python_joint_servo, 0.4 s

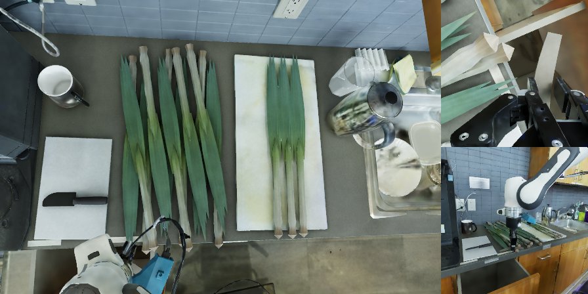R joints 1 -1 38 -143 2 140 -22, 359 285 189, -2 -1 -100, -85 52 1, 25. Camera 489 141 998, 15 -16 -97, -16 -98 14
arm.servo_j([0.009, -0.015, 0.661, -2.498, 0.030, 2.447, -0.387])
arm.gripper.move(0.025)

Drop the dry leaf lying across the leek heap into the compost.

arm.servo_j([0.060, 0.117, 0.672, -2.483, -0.125, 2.554, -0.264])
arm.gripper.move(0.000)
